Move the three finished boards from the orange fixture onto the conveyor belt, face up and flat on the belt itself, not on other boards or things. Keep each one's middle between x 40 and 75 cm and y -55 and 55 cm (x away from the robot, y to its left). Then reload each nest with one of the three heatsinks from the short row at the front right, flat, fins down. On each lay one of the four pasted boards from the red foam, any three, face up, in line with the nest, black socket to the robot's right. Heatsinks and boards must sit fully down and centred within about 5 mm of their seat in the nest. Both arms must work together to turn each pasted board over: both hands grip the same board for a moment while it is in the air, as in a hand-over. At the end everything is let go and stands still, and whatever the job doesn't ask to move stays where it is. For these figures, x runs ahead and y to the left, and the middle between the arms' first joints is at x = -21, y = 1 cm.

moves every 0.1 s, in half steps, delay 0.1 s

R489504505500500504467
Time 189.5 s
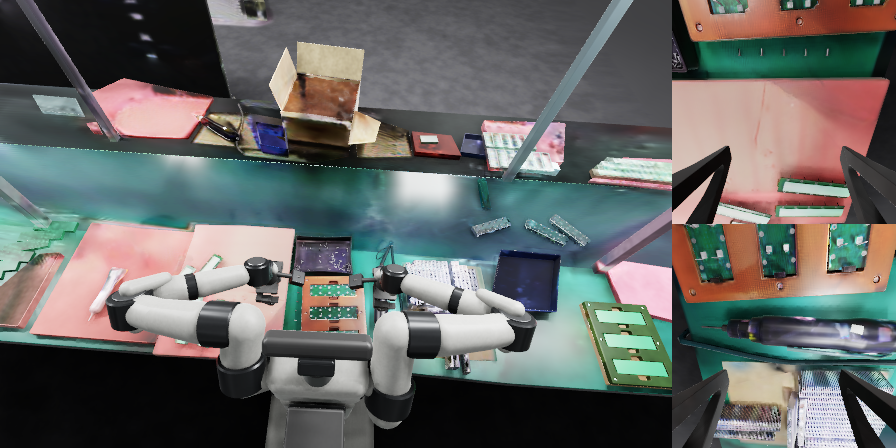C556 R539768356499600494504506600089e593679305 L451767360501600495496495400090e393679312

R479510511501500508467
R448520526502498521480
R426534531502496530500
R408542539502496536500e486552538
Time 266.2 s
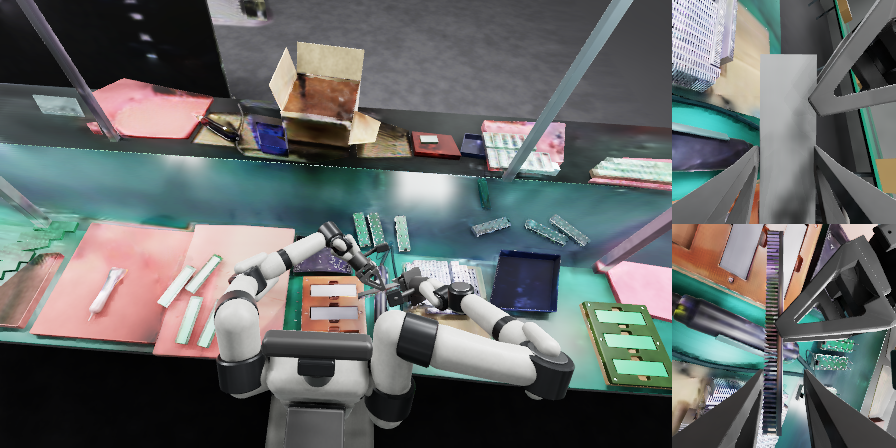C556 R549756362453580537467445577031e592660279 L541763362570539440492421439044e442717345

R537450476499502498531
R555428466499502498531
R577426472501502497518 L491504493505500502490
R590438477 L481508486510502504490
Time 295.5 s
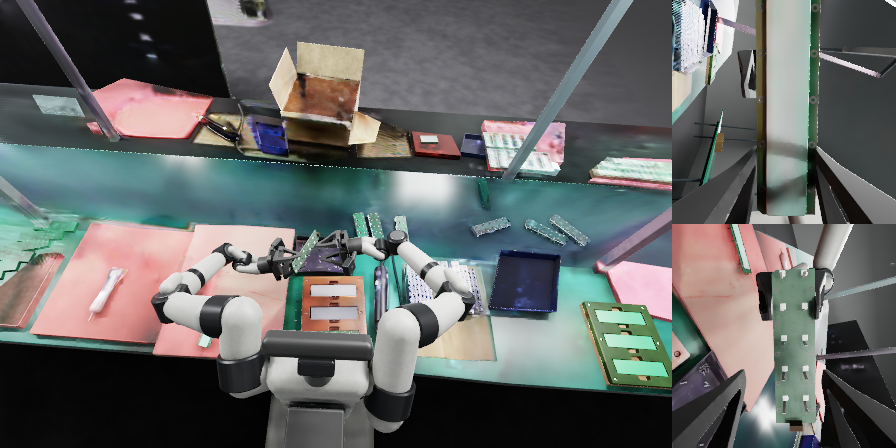C556 R488749387404527496473409531061e575705329 L476748379597474503474408529043e402706325

R493496499
R494496500
R496498500
hold
hold
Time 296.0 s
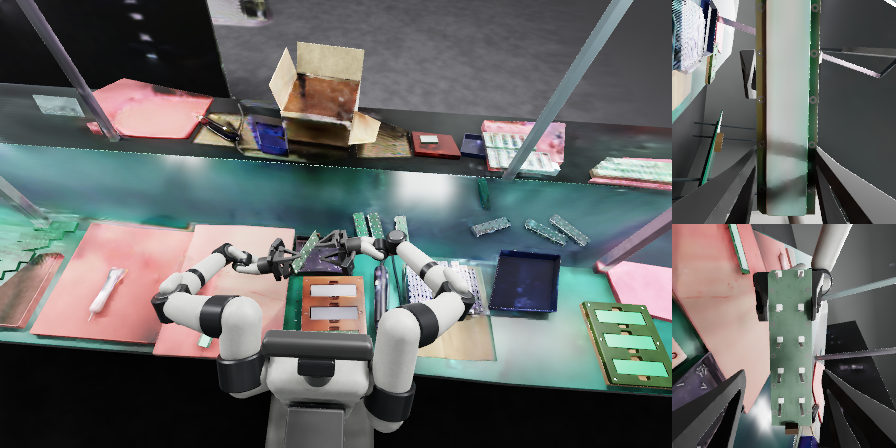C556 R487749387404527496473409531061e575705330 L476748379597474503474408529043e402706325

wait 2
R487500501503500501500
R473502503
R452502500504500500500
R441506499
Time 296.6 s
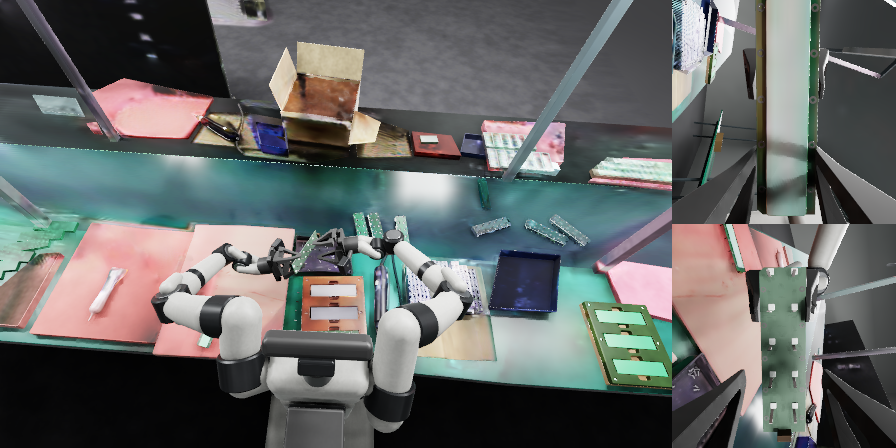C556 R482748389403526498475408529061e574706331 L476748379597474503474408529043e402706325

R453506496
R466512492
R482510494
R491508493
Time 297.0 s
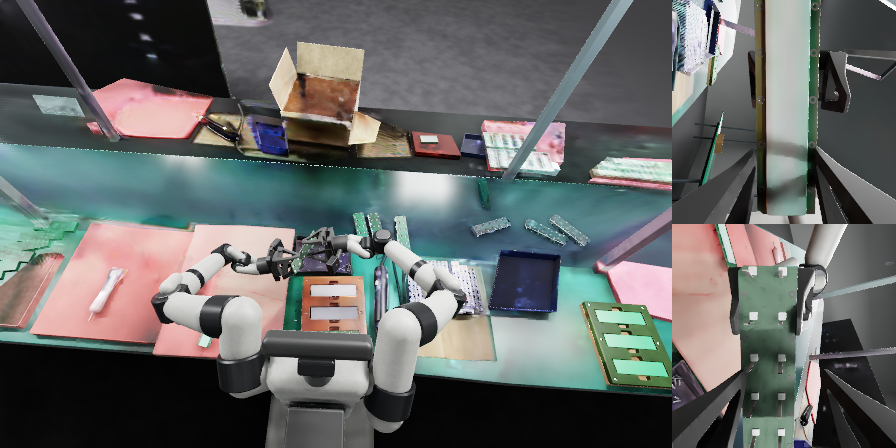C556 R476748390403526499475408529061e571708332 L475749379597475504475408529043e402706325

R494506492500498500473 L506498500
R494506492500498500473 L506498500
R493502494500498500484 L506498498
R489494494 L506500498
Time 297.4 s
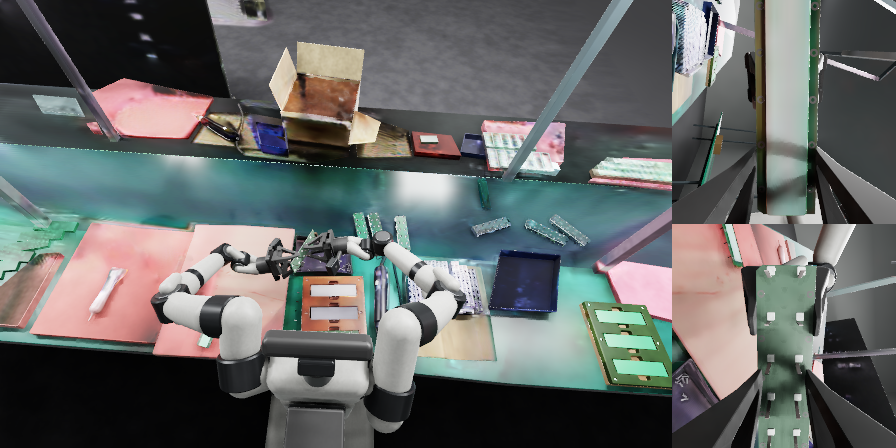C556 R477751389404528499473408529033e571709332 L475749379597474505474408529044e402706325

R489494494 L506500498
R489494494 L506500498
R489496494 L506500498
R489496494 L506500498
R489496494 L506500498
R489496494 L506500498
R489494494 L506500498
R489494494 L506500498
R489496494 L506500498
R489496494 L506502498
R491496493 L506500498
R491494493499496503529 L506500498
R491494493499496503529 L506500498
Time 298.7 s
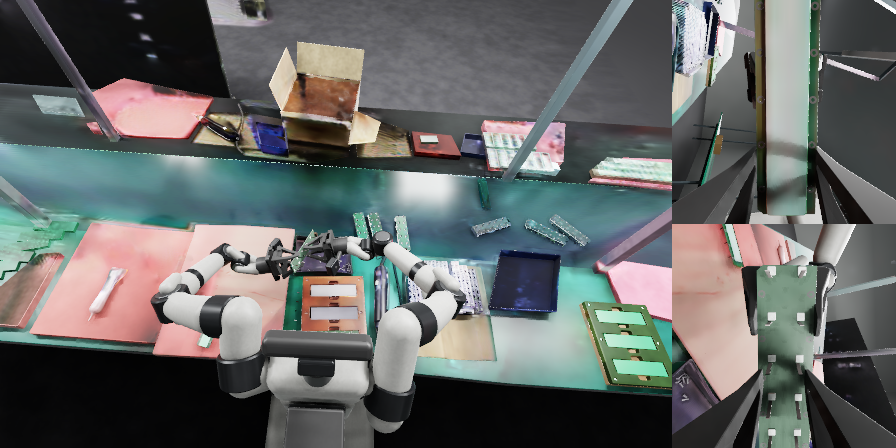C556 R476751389404527499473408529044e571709332 L475749379597475504475408529044e402706325

R492498497500498500518 L506498498
L506494500
R498502496 L506494500
R498502496 L506494500
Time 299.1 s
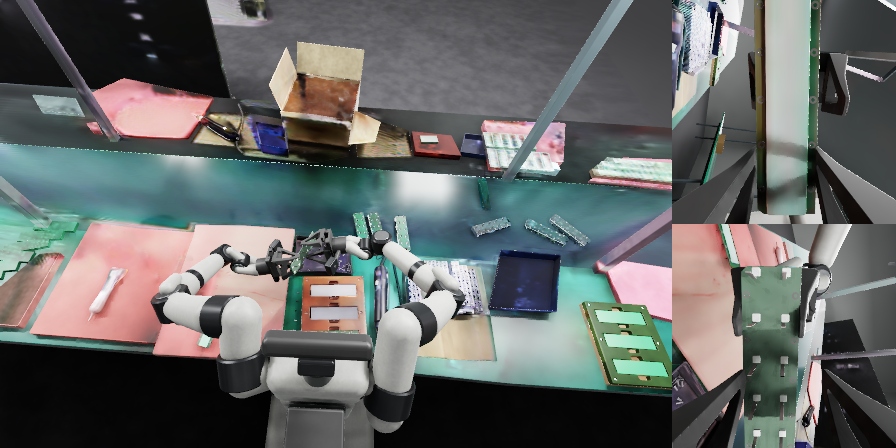C556 R475750389404527499474408529061e570709332 L474750379597476504476408530044e402706325

R498504496 L506494500
R491504495 L506494500
R486504493498498501500 L506494500
R480502489499494503500 L506494500
R475500487499494503500 L506494500
R479498491 L508494499
R483496490 L510494498
R485496489499496503472 L510492498
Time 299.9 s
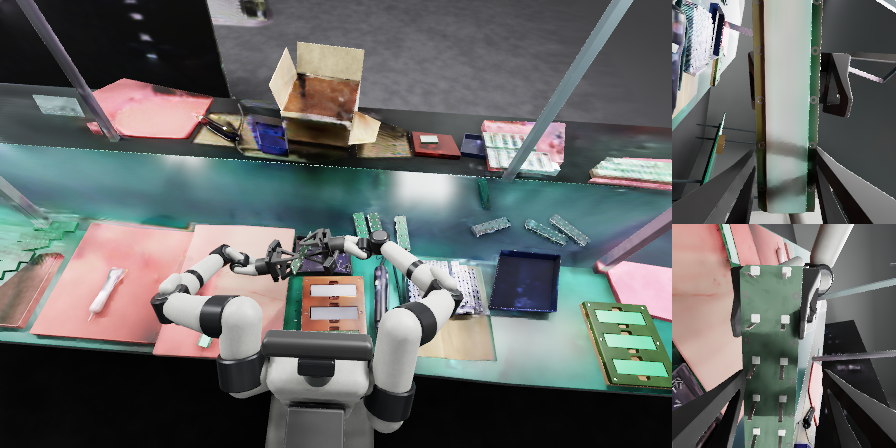C556 R474750389404527498473408528062e570709333 L474751379597477505476408530043e402706325

R485496489499496503472 L511492500
R486492493500496504484 L510494498
R484486494 L510496498
R484488494 L512496497
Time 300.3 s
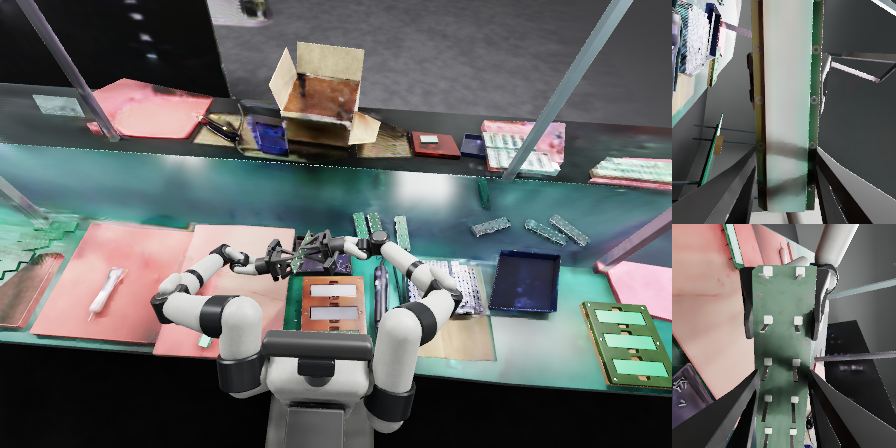C556 R474752389404529498472408529039e570709333 L474750379597475505475408530043e402706325

R484488494 L512496497
R484486494500498504506 L512496497
R484488494 L511498495
R484486492500496504500 L511498495
R485486489500496504500 L512496497
R485488491 L512496497
R485488489500496504500 L511498495
R485488489500496504500 L511498495
R485488489500496504500 L512496497
R485488489500496504524 L512496497
R485488489500496504524 L512498497
R485490491502496504515 L510496498
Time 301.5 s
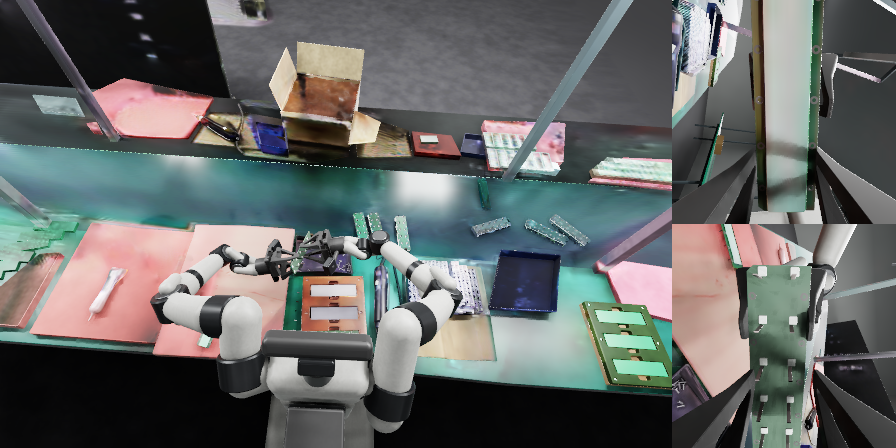C556 R474750389404528497473408529060e570709333 L474751379597476505476408531043e402706325

R490494491 L511492500
R490494491 L511492500
R488494492 L511492500
R490494491 L511492500
R484492492 L511492500
R478492490 L511492500
R473490487500496504500 L511492500
R470490486500496506500 L511492500
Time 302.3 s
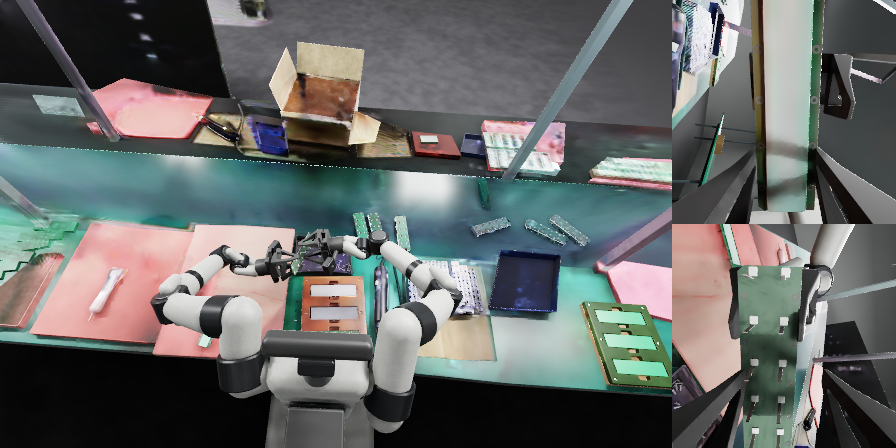C556 R473751389404528498472408528061e569709333 L474751379597476505476408531043e401707325

R472490486500496506500 L513492499
R475490487500496506500 L513492499
R477488486500496504473 L514490498
R477488486500496504473 L514490498
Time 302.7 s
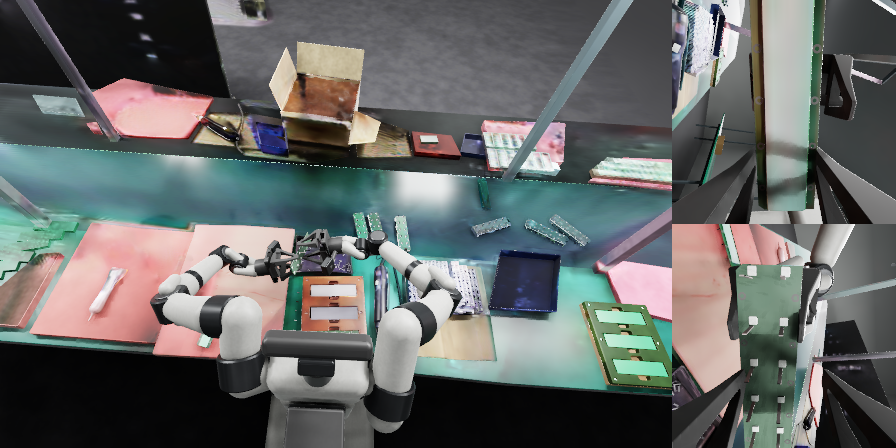C556 R473752389404529498472408528050e569709333 L473751379597476506475408530043e401706325

R477482486499494507484 L516492498
R475476487499494509500 L516494496
R476478489501496508500 L516494496
R476478489501496508500 L516494496
R476478489499494509506 L516494496
R475476487499494509500 L516494496
R476478489501496508500 L516494496
R476478489501496508500 L516494496
R476476489501494508500 L516494496
R475476487501494508500 L516494496
R476478489501496508500 L516494496
R476478490501496508500 L516494496
R476476489501494508500 L516494496
R480476489501494508500 L516494496
R485476489501496508500 L516492498
R490476487499496509500 L516492498
R494474490499496509500 L516494496
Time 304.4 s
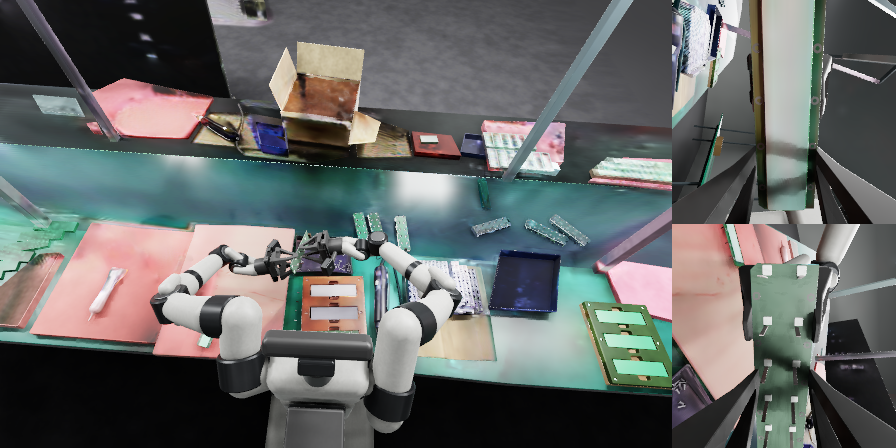C556 R473752389404529499472409529039e569709333 L474750379597475506475408530043e401706325

R496474491501496508528 L514496496
R498476490500494506528 L512498497
R502484488500494504518 L510498498
R508494492 L508496499
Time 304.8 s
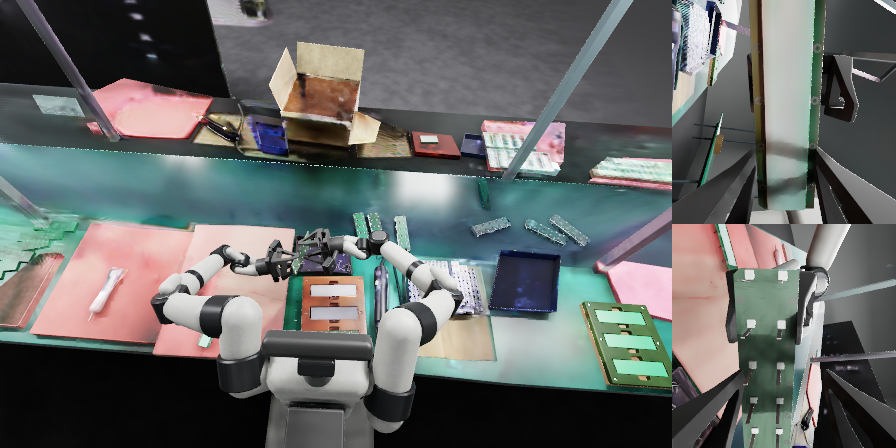C556 R474749388404526497474408528065e570709333 L475750379597475505475408530043e402707325

R506496493 L506498500
R502496495 L504500500
R500498496
R500498496
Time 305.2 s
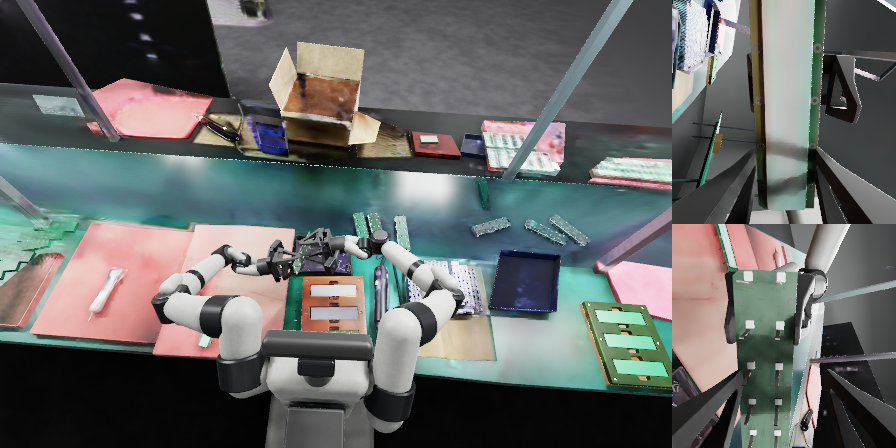C556 R474749388403526497474408528065e571708332 L475750378597474504474408530043e402707325

R500498496
R500498496
R500498496
R500498496
R507496497
R516494496
R521494498
R523494499 L496502502
R519498503 L492502501
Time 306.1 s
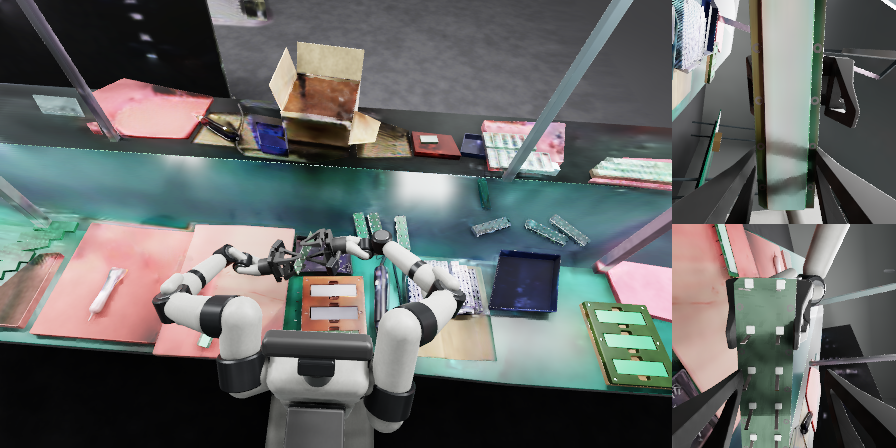C556 R476748387403525495475407528065e571708332 L476749378596474503474408530043e402707326

R512502504 L493502503
R508502503 L494502502
R508502503 L496500502
R508502503
R505502502
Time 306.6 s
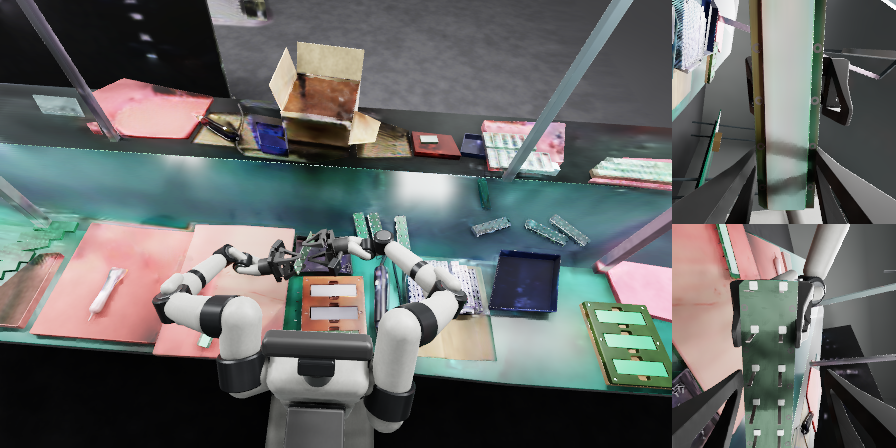C556 R477748386403525495475408529065e572708332 L476749378596474503474408530043e402707326

R504502500
hold
hold
hold
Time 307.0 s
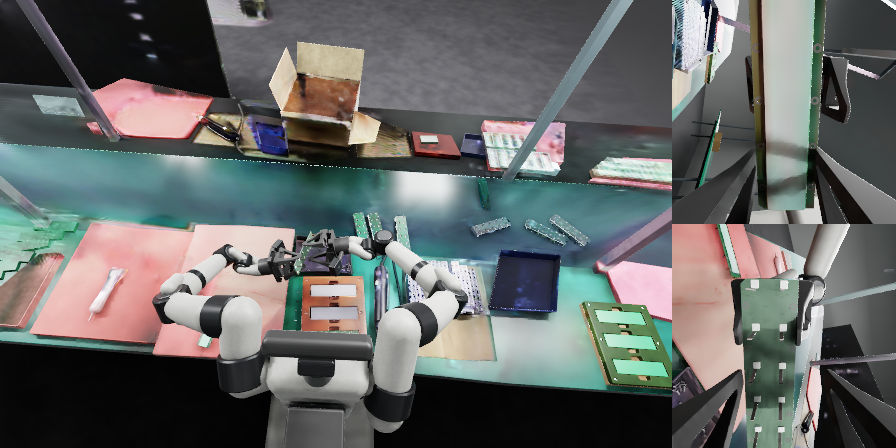C556 R477748387403525495475408529065e572708332 L476749378596474503474408530043e402707326

hold
R501504502498498501500
R502508504496494502500
R501510508496492502500
R496510506496490502500
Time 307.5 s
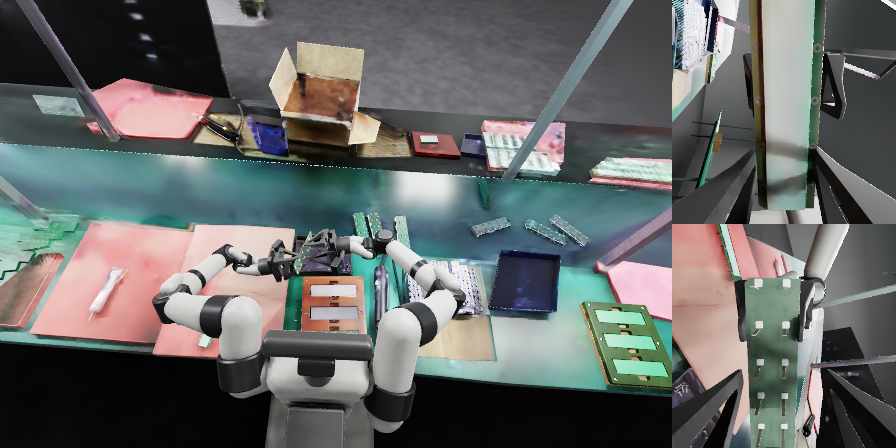C556 R478748388403523491475408530065e569709334 L476749378596474503474408530043e402707326

R495514504496488502500
R498516505496488502500
R491514504496492502500
R486514497496494502500
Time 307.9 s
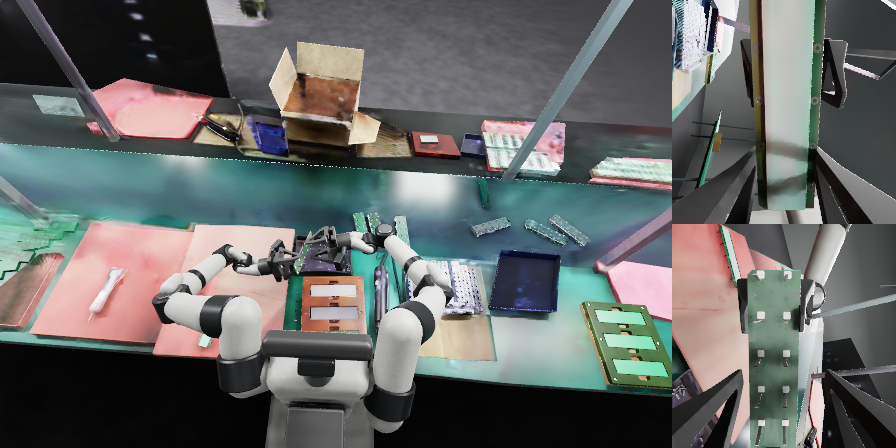C556 R478750389404521485475408530065e564711337 L476749378596474503474408530043e402707326

R482510494
R481510497
R484510498
R485510495
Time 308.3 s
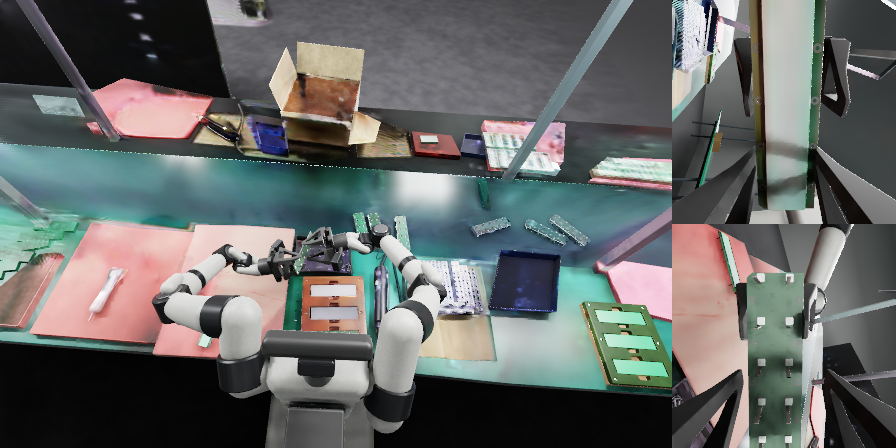C556 R475750388404519482476408530065e561712338 L476749378596474503474408530043e402707326

R490510498
R496506500
R498506501
R497506499
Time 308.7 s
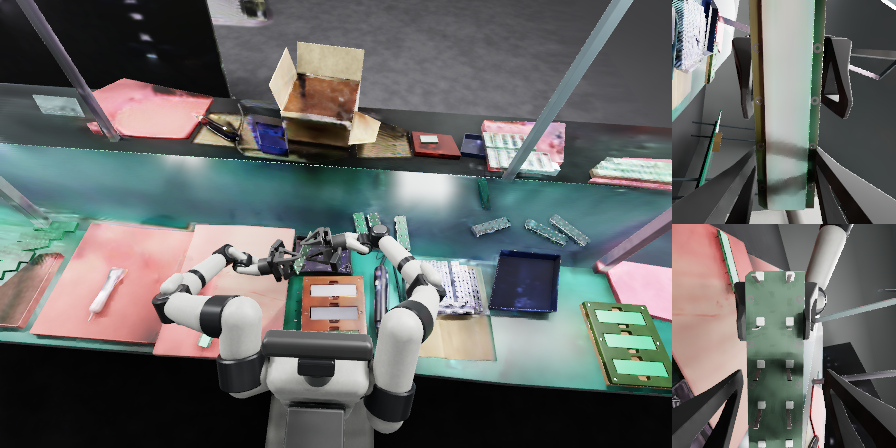C556 R475751388404520483475408530065e561712338 L476749378596474503474408530043e402707326

R495506498
R497506499
R498504501
hold
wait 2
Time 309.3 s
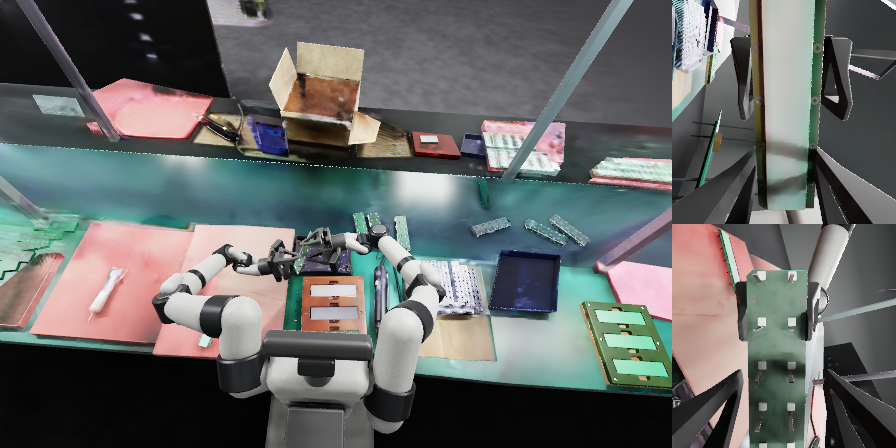C556 R475751388404520482475408530065e560713338 L476749378596474503474408530043e402707326

hold
R497504499
R497506497499500498500
R497508497
R497506497499498498500
